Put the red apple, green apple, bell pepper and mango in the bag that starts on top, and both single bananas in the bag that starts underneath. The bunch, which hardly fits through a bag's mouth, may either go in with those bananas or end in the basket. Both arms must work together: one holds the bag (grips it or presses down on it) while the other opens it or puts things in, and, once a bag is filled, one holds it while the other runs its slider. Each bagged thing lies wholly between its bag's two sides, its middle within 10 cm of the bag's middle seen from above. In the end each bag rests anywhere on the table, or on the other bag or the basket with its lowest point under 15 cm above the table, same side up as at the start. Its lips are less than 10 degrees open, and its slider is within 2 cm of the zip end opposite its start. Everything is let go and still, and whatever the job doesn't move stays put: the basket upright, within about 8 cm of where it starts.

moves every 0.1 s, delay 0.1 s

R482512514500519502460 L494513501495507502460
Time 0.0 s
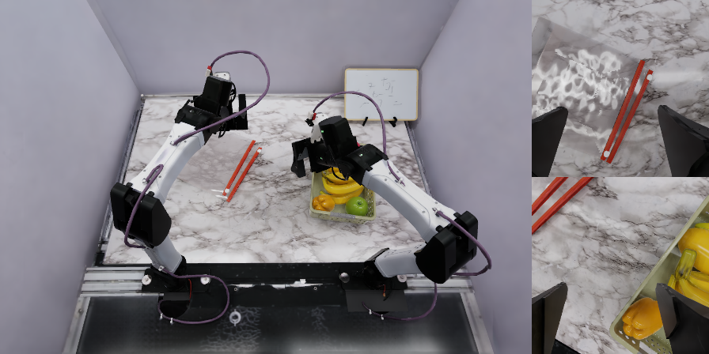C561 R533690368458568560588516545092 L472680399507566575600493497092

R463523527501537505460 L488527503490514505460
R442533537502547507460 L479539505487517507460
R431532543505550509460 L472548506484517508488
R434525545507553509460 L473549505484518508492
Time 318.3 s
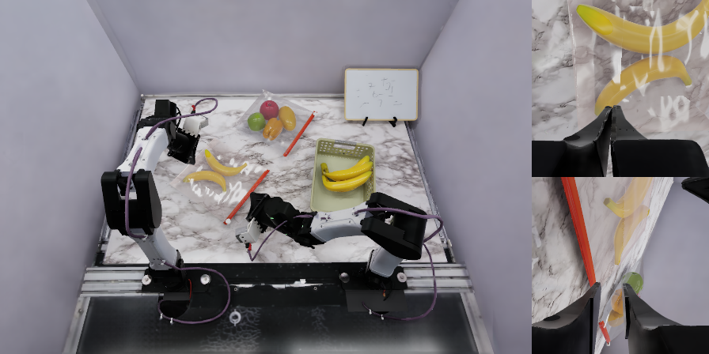C561 R490720350426547549461412526024 L441716385533590529582488444000

R501535510499502500500 L488509522486509494500
R503533507 L489508515488506494500
R498523508 L492509513490504494500
R490511509501501503500 L495506514492503494500
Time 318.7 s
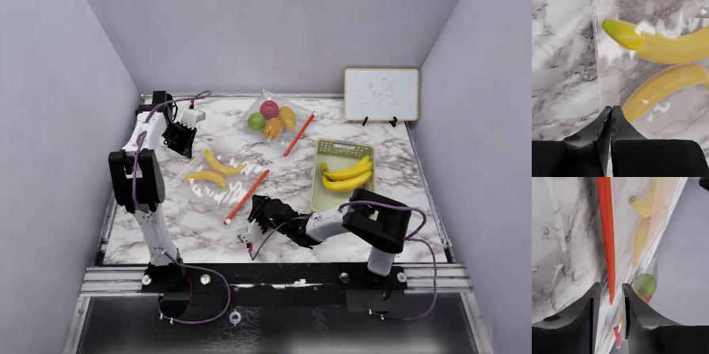C561 R493730351430552549457414529024 L436721393535592520580482443000

R484508511501500504500 L494505527495502494500
R484507511501500503500 L494506525496501494500
R478505515501501504500 L497512512496500494500
R474503518502501504500 L501514502496500495500
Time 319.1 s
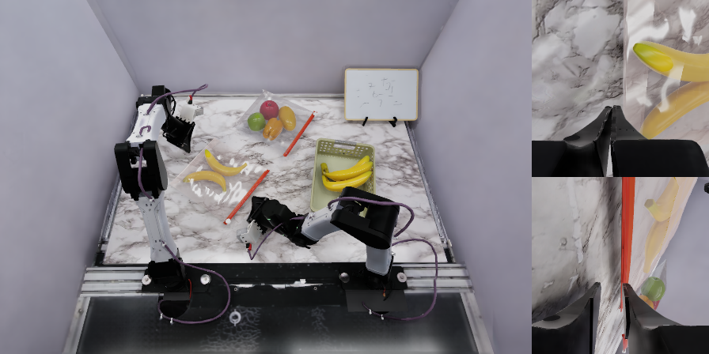C561 R491734353430553548457415530024 L433726403536592518580480443000

R477502515502501504500 L505508499497501495500
R484501511501500504500 L506511499498501495500
R491498506501500503500 L507514501500500495500
R492496505501500504500 L507514501501500495500
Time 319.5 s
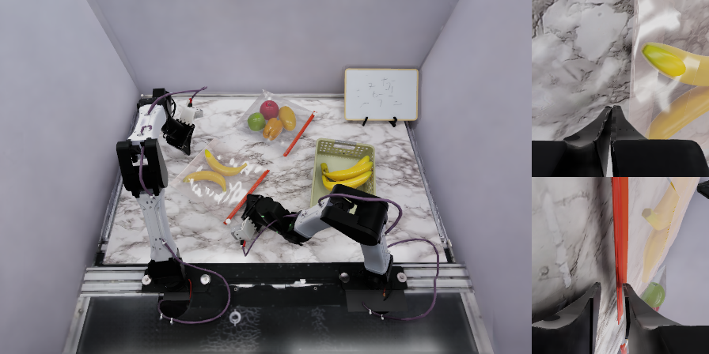C561 R487736355430552549457415530024 L433730403536592516580478444000

R492496505502500503500 L508514498500500495500
R492496505502500503500 L508509498499501496500
R492497504501500503500 L508507497499501496500
R495498503 L509506496498501496500
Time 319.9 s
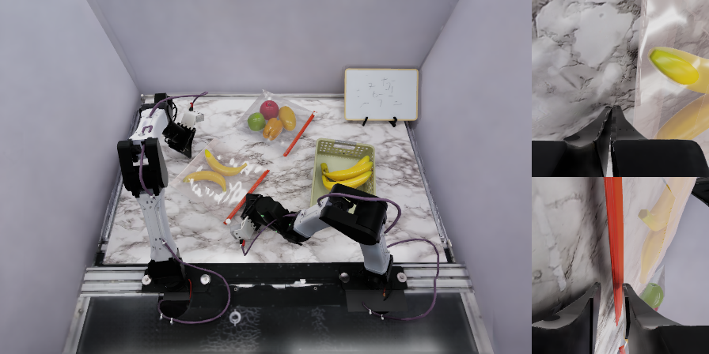C561 R486735356429550549459414529024 L433733403536592517580479444000

R498499502 L508509493497501495500
L508509492497502495500
L508508493497501496500
L508505494497501496500
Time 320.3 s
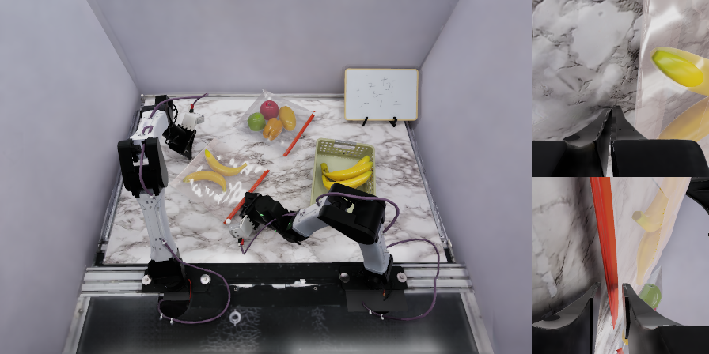C561 R485734357428549549460413529024 L433736402537592515580478444000

L508502496498501496500
L507501497498501496500
L507501497498501496500
L507501496498501496500
L507501497498501496500
